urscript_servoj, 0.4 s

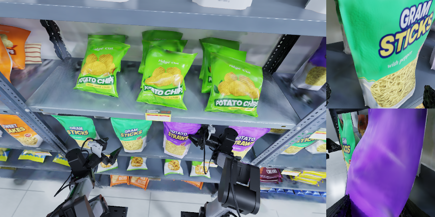R joints -15 93 38 48 -84 1, 350 -147 204, 37 93 -3, 92 -37 -14, 39. L joints 33 61 12 28 61 19, 284 234 149, 85 -50 -18, -50 -86 1, 93. Camera -79 -20 865, 66 2 -75, 6 -100 3
servoj([-0.2560, 1.6269, 0.6641, 0.8363, -1.4629, 0.0106]) # right
rq_move(149) # right
servoj([0.5766, 1.0618, 0.2038, 0.4839, 1.0643, 0.3304]) # left
rq_move(3) # left

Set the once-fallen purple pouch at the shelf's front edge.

servoj([-0.2633, 1.5313, 0.5940, 0.8755, -1.5125, 0.0477]) # right
rq_move(255) # right
rq_move(1) # left
